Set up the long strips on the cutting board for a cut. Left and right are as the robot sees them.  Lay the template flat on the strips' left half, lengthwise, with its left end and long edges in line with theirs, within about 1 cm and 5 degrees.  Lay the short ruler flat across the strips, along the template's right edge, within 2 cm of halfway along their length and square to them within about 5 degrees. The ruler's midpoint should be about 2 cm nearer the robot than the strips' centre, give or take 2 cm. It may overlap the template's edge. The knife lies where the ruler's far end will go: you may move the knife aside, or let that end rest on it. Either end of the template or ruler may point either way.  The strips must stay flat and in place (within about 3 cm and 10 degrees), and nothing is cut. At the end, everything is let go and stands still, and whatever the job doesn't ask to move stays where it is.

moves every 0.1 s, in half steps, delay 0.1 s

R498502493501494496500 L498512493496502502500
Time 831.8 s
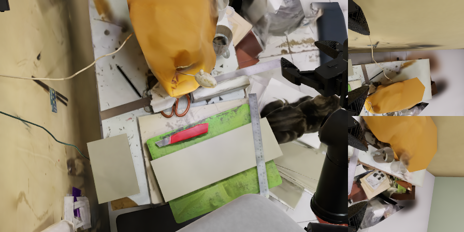C576 R577692344467557575590496542093e584688227 L432595314495583555600502506092e434544206

R497504487502488494500 L498526486492504501500
R493508474503474487500 L503554474484508500500
R496512463504466483500e574486457 L504572467480510502500
R496518451503456477493e590478446 L510594459478512502500
R498522445505450471493 L517606457476512504500
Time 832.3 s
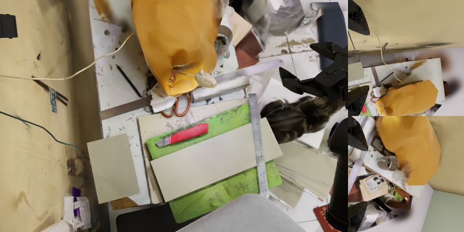C576 R574693339457558569578486561092e592686221 L431606309495589546600505501092e432545207

R495526442505448471491 L527614457479510504495e503498503
R496530441504450473493 L530612460483508505495e510496500
R498528442504448473493 L530614457487504507494
R498530442505448471495 L531612461489504507500
R500530443505448471494 L539614462491506505500
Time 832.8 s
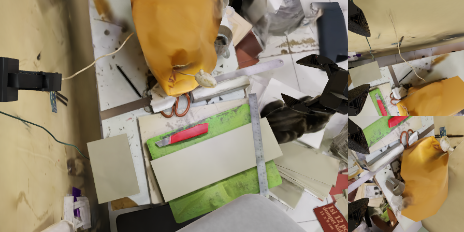C576 R571697325444567549535465587081e609679212 L438634300494594534599508493087e432545208

R495532442504448473495 L540614463492506507500
R497530443505448471494 L543616460494508508500
R495532442505448471495 L545614460495510509500
R495534442504448473494 L545616457497512510495e486518546
R495534442504446473495 L544614458498514512495e479526558
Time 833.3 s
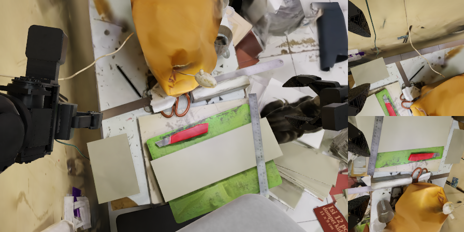C576 R569705309445580525477457587073e623669211 L448664292488594532598517487086e433547216

R495534442506446474493 L546616452498520509494
R495536442507448472495 L540616450498522512500
R497538443505448471494e540454527 L531616443497526513500
R495536442505446471500e539452534 L526616439496532515500e494564600
R495538442505446471494 L517616431496536517500e487584605
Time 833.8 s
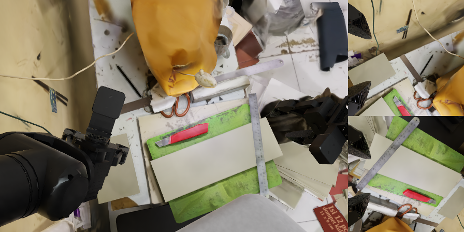C576 R568713295460591507430464561064e631659217 L456691282484591537590529467080e433557235

R492538442505446471495 L516620426495540516500
R491536444507444472493 L499620415492548517495
R494536444507444472495 L483620409491554521495e503624592
R496536448504450475494 L467610407491554524495e487632574
R494532454505454478500 L468602410492554519500
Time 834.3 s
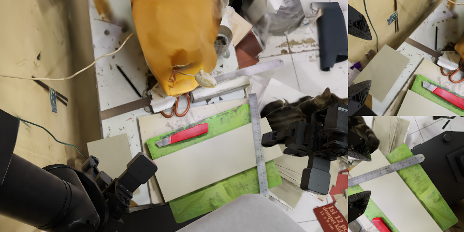C576 R567722282480598499405481523057e635653225 L457716267487590542565540435076e434579256

R493528461505460481495e501488534 L462588420491552518500
R493526464504464483500e501492531 L456578424491550518500e486604524
R497520469504470485500 L459562439495544516500e467590506
R496518473504476488500 L464552443496534512500
R495512483502482491500 L474538459495526509500
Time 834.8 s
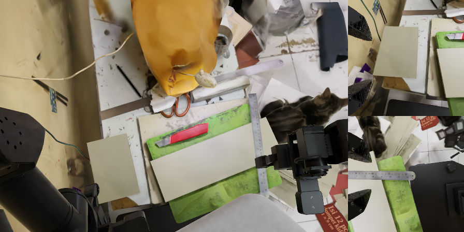C576 R566729273497600500401497490052e635652232 L449735250494590543521544413074e431605264

R496510486499488494500e499494517 L475528467497520507500e473540491
R498504496501494498500e504488514 L487514487499512504500e469522488
L497506495
L505500504
hold
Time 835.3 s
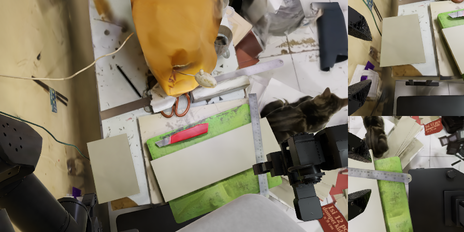C576 R566730271500600500401500484052e634652233 L445739246494590542512543410074e428611264

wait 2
R501526498500506500500
R502554494500512500500
R503570487498516499494
R501570483497516500494
R500558487497510500495
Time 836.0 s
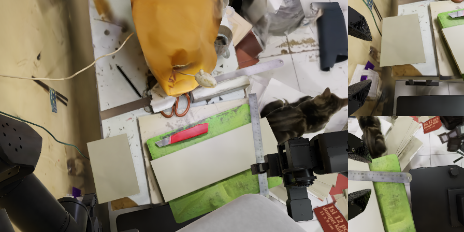C576 R566742271500600501400500493048e633656230 L445739245494590542512543410074e428611264

R501548493
R500532497
R500520497
R498510499500500500460
R498504499498500499460
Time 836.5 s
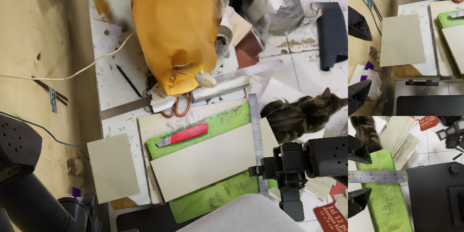C576 R566749270500600500400500495042e631660228 L446739246494590542512543410074e428611264

R498502499498500499462
R500502500500500500475
R500502500500500500475e503494505
R500502497500500500475
R500478497
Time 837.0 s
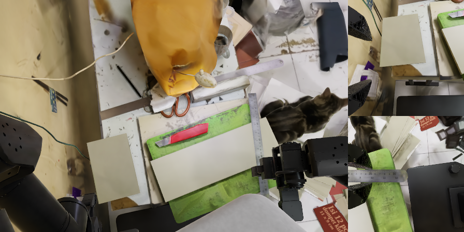C576 R566749270500600500400500495026e631659228 L445739246494590542512543410074e428611264

R500456500
R495444496500488500490
R492446488502476501490
R488446483502472501490
R489446481500472500490
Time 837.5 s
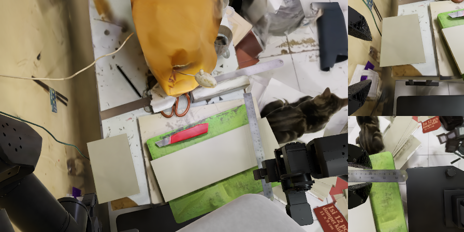C576 R565737267500600500402500482026e633655231 L445739246494590542512543410074e428611264

R487446482500472500490
R485448483503472500490
R492468491503484500490e508478522
R497488497e506482515
hold
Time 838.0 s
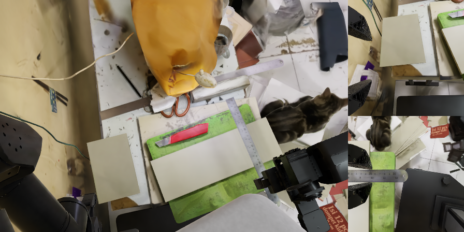C576 R562728263500600500406500465026e634651235 L445739246494590542512543410074e428611264

hold
hold
hold
L499510507504502501500e500516500
L497536526514504501500e500554500
L497564539527508501500e501600496
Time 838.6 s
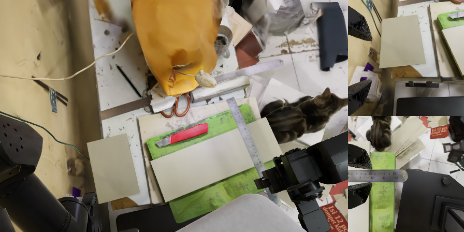C576 R562728263500600500406500465026e635650236 L445741249495588547510547412074e428617263

L498582537534510502500e504632485
L502582520533512504500e507638472
L506568502529510503500e508620465
L506544492520506501500e505582471
L503522490507502501500e504538485
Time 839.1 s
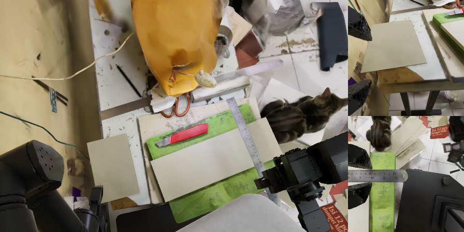C576 R562728263500600500406500465026e635650236 L446757255498572569502569428074e429640259

L501506496
hold
hold
hold
L501500498500500500460
L501500498500500500460
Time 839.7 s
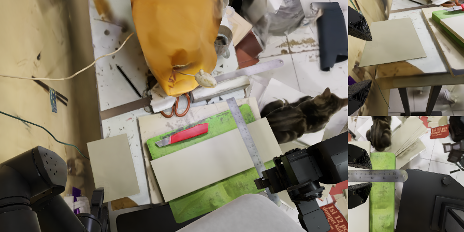C576 R562728263500600500406500465026e635650236 L446758254498572570502570428071e429644258

L501500498500500500460
L501500498500500500460
L500500500500500500463
L502500501500500500473
L501502498498500499477
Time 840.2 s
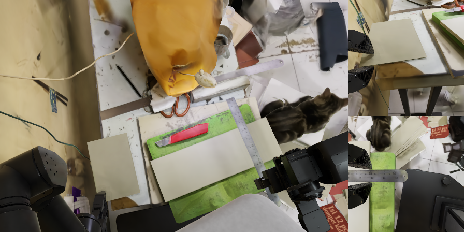C576 R562728263500600500406500465026e635650236 L446758255498571570502570429023e429644258

L501502498498500499477
L500502497500500500477
hold
hold
hold
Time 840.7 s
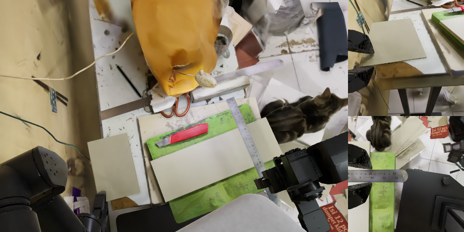C576 R562728263500600500406500465026e635650236 L446758255498571570502570429023e429643258

hold
L499494502e499492504
L499476514e498472512
L498452532e495442522
L495426547e496412527
L494404552500502500480e496390527
L494388549502502501483e495372522
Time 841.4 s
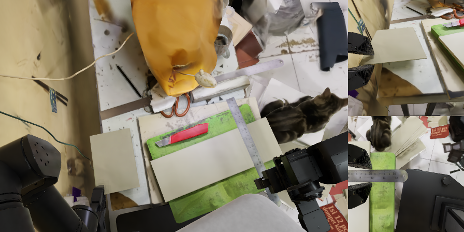C576 R562728263500600500406500465026e635650236 L446748260499572569502569428016e428632261

L495378542503500500486e497366510
L497376529503500500490e498364499
L497380516502500501493e502368488
L499392504e504380480
L499406502e504398475
